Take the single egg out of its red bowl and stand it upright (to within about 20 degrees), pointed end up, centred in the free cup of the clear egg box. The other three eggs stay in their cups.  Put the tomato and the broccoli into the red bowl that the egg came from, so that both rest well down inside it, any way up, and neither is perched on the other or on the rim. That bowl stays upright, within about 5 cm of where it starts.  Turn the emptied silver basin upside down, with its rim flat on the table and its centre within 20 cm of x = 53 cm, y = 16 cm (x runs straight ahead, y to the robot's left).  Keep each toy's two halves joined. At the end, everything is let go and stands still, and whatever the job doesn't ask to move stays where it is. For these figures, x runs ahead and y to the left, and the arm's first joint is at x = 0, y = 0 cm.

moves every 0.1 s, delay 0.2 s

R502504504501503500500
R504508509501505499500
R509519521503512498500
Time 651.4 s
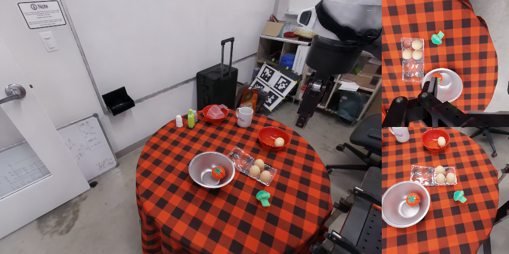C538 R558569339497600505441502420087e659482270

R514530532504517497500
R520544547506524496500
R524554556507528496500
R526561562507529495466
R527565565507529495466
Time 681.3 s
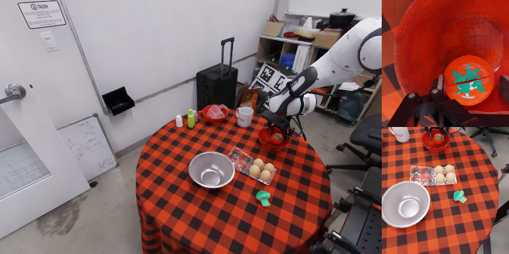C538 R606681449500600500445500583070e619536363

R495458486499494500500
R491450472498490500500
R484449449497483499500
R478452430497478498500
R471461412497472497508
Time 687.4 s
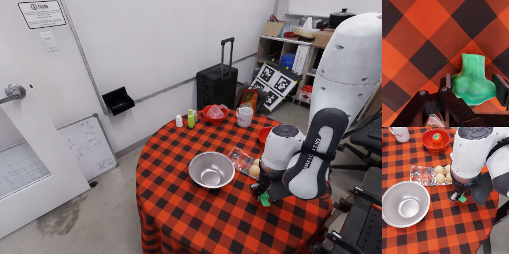C538 R564682361500600500403500477054e593515336

R501497499499500500460
R500497498
R500497498
R500497498
R500497498
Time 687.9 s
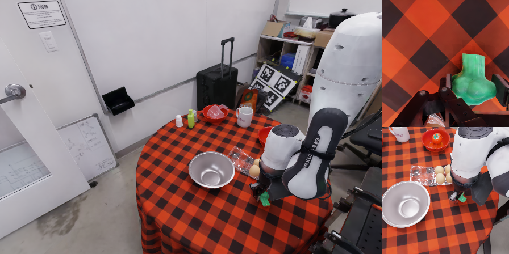C538 R564682361500600500403500477054e593515336

R500497498
R501498499
R501498499
R502498498
R501499498
R501499498
hold
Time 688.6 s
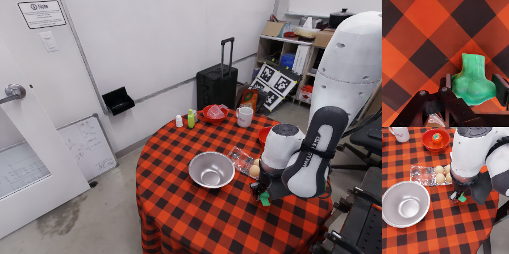C538 R564682362500600499403500477054e594515337

hold
hold
hold
hold
hold
hold
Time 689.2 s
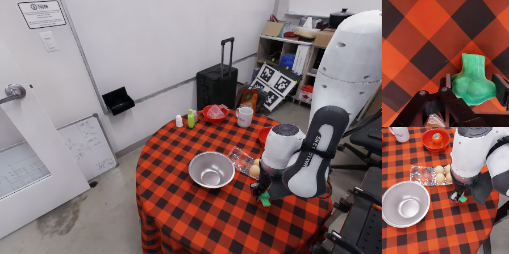C538 R564682361500600499403500477054e594514336

R500496501
R500492501
R501480502500501500490
R502470503
R504453508499504500490
R506439512498506501490
R511433524496511502490
R516432534495515502490
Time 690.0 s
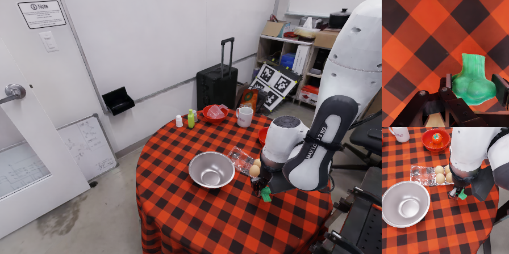C538 R564673363500600499402500479054e599508334

R522443548493521503490
R525454557492524503490
R525472568491528504490
R523486577489531505490
R521498584489533505490
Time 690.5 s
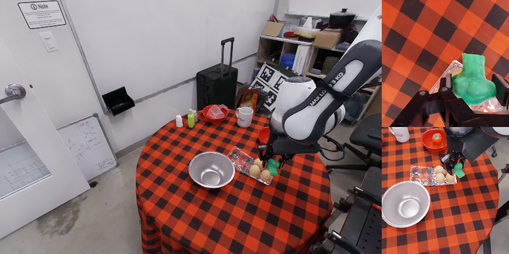C538 R570653375497600492400497500054e616494330

R520506589488533505490
R519515592488533505490
R520521595488534505490
R519529591488532504490
R518535587489530503490
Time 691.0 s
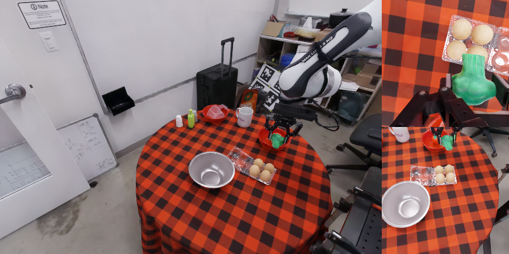C538 R583644406484597481410494543054e626499339

R515544577490527502490
R512550568491524501490
R508552554493519500490
R505552543494515500490
R503545532495511499490
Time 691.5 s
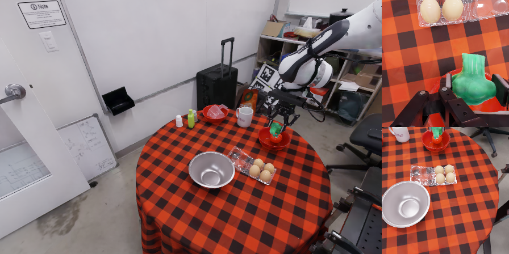C538 R591651431472593477429496570054e630514355

R502537524496508499490
R501527518498506498490
R501520513498505498490
R502515510499504498490
R502514508499504498490
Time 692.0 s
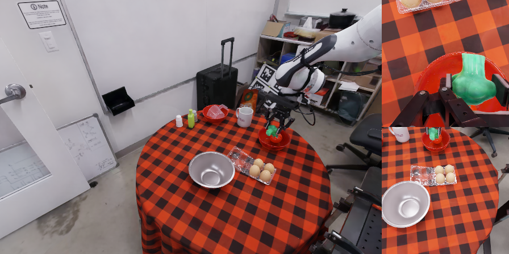C538 R592661439469592476435498576054e630526362

R503514507499504498490
R503515506499504498490
R503514505499503498490
R502511504
R500506503
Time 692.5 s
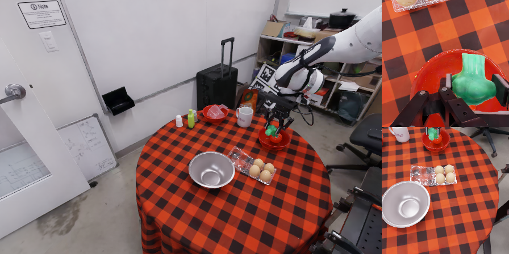C538 R592662440469592476437499578054e630528363

R499502502
R499498501
R500497499
R501497498
R501498498
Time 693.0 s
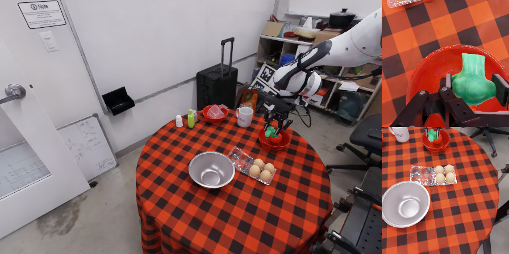C538 R592665442470592477439500579054e630531364

R501498497
R501498497
R501498497
R501498498
R501498498
R501501498
R501503498
R501510497
R500517497
R500525497
R500531499
R499533502
R499533506
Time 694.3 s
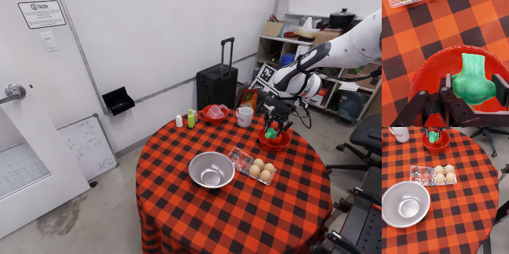C538 R592668440470592475439501579054e629532364

R498528509
R497524510503499501490
R496519511503499501490
R496516511503498501490
R497513511503498501490
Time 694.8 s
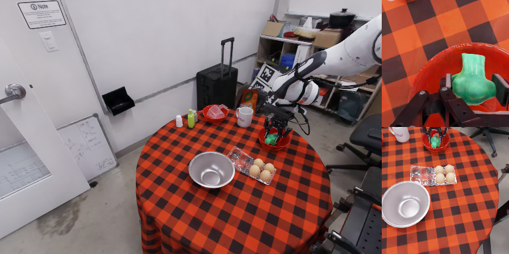C538 R593675438470592474439503579054e629537366

R497511510503498501490
R498510509503499501490
R498509509503499501490
R498509508503499501516
R498508507503499501516
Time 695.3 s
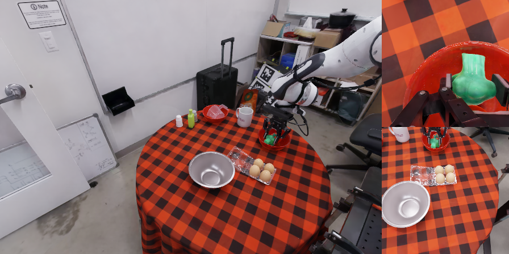C538 R593677439470592474439503579054e629539366

R498507505502499501516
R498504503501500500510
R499501502
hold
hold
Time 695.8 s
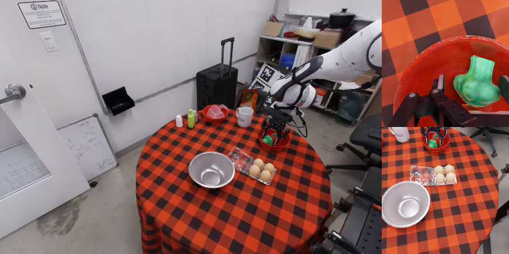C538 R592679441470592476438500578070e629541367

hold
R501499499
R501499498
R501499498
R501499498
R501499498
R501499498
R500499498
R500499498
R500499498
R500499498
R500499498
R500499498
R500499498
R501499499
R501498499
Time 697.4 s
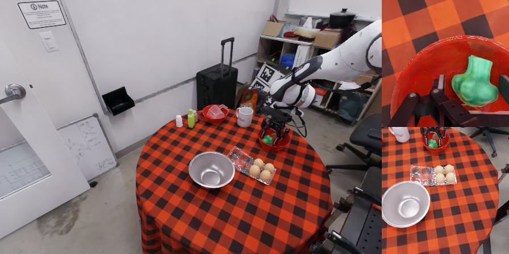C538 R592679441470592476438500579069e629541367

R501498499
R500498499
R500498499
R501495500
R501492500
R502483501500499500500
R503475501
R501462497502493498500
R499452492503488497500
R491447481506478493500
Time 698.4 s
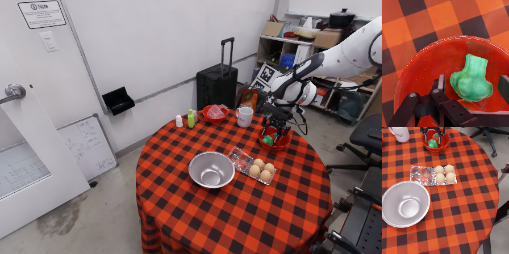C538 R592676442470593477438500579069e629539366

R485445471508469489500
R474452457512460485500
R466459448514454483500
R459472441517449482465
R456481437518447482465
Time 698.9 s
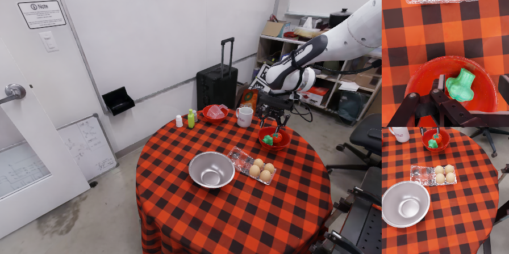C538 R586657436487597480418501557069e621522357

R454489435518446483467
R453492435517446483476
R452494437517447483485
R449494439518448483495
R446495440518449484500
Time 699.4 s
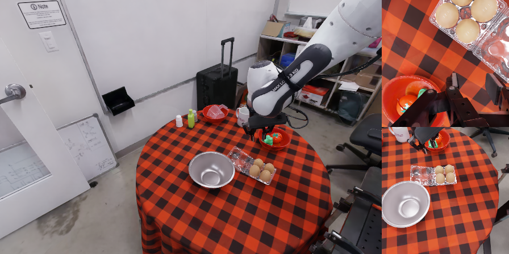C538 R566651412517599503401517497037e604507338

R443495441518449484500
R440497441517449484500
R438498442517449484500
R437501445517450484500
R438504448518451483500
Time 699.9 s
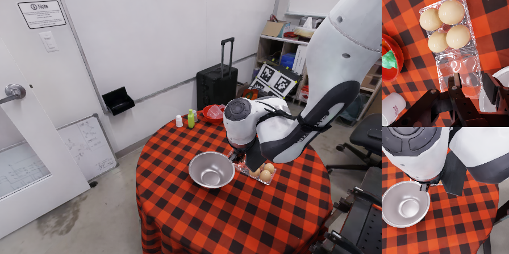C538 R545651386524589539429543445035e590503317

R442512456518454483500
R445519462517456484500
R452524474515463486500
R457527485514468489500
R464524496511477492500
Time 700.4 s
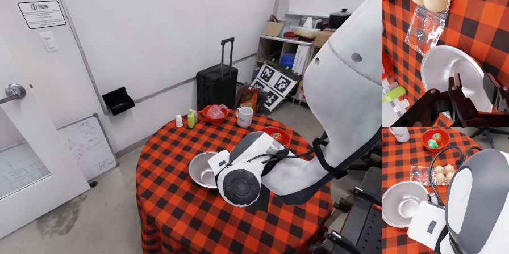C538 R527652362508576565479565427035e581506299

R469520502509483495500
R474514506507489497500
R477509508505492499500
R480506508504494500500
R481504507504495500500
